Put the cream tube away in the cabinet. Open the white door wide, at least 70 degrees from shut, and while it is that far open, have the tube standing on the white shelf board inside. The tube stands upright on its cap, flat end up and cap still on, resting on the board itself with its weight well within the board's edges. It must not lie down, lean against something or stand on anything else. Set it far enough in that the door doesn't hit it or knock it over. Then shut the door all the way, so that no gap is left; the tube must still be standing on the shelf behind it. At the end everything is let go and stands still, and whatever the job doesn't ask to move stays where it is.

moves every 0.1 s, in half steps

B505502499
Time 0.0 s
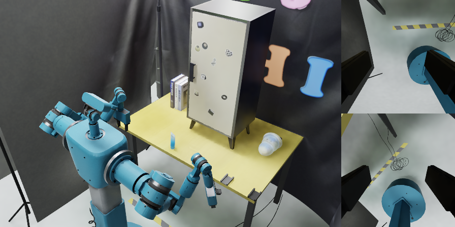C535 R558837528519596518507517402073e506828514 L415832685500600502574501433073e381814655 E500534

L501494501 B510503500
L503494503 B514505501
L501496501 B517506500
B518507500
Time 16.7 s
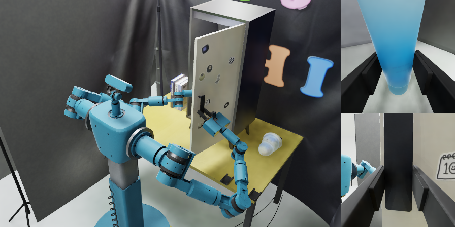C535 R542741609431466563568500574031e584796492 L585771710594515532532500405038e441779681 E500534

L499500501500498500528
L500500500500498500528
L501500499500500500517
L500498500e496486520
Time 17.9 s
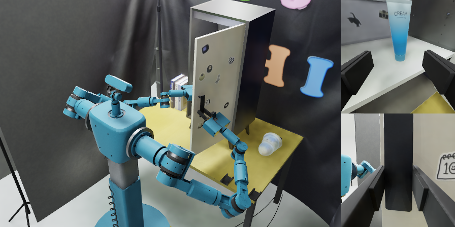C535 R542741609431466563568500574031e584796492 L559767702593515533534501406066e425792695 E500534

L395522473e439582498
L396542481496504498500
L408566494
L419586506499504501500e410586487
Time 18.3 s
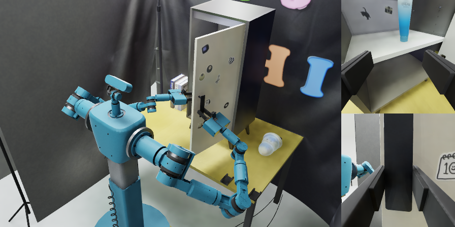C535 R542741609431466563568500574031e584796492 L538776701594514532532501405066e408809696 E500534

L423594510497506503500e406586477
L427598512496504501500
L429598513497504503500
L430600512497506503500
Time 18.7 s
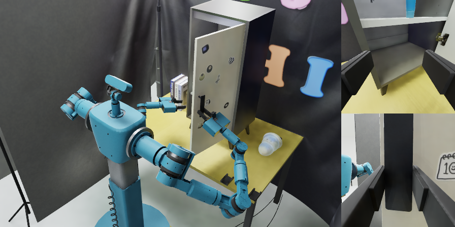C535 R542741609431466563568500574031e584796492 L522795705595514528528501404066e387824692 E500534

L430598512e392544482
L427598512497504503500e394538478
L437588508496506501500
L444580507497504503500
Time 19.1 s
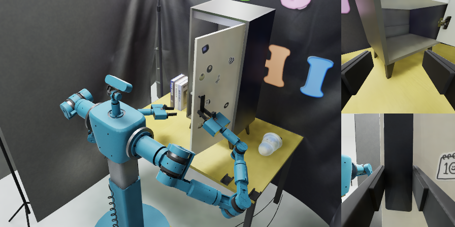C535 R542741609431466563568500574031e584796492 L507812709596514525526501403066e365831688 E500534

L455568503
L463556501496504501500
L476540497496504501500
L483530496
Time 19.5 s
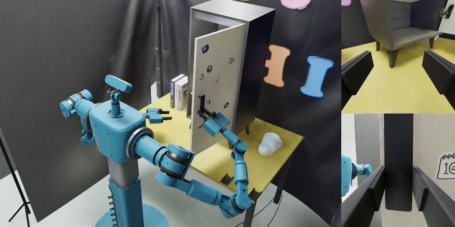C535 R542741609431466563568500574031e584796492 L500821711596514525525502403066e355833686 E500534

L493518493
L502510490
L503504489
L503504489
L505506490
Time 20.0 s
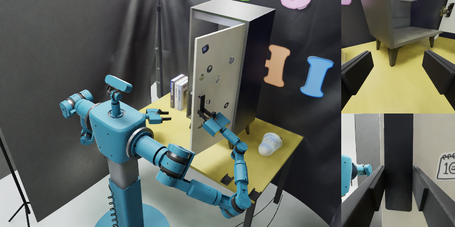C535 R542741609431466563568500574031e584796492 L499822711596515524524501403066e354833685 E500534

L503506492
L502502493
L502502496
hold
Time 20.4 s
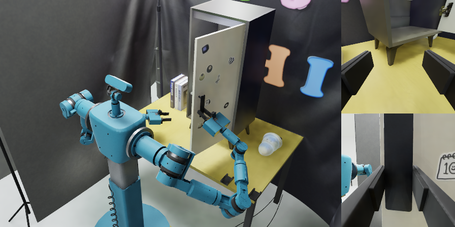C535 R542741609431466563568500574031e584796492 L499823710596515524524500403066e354833685 E500534

hold
hold
R491500511499504501508
R483500520499508501500
R471500534500514500500
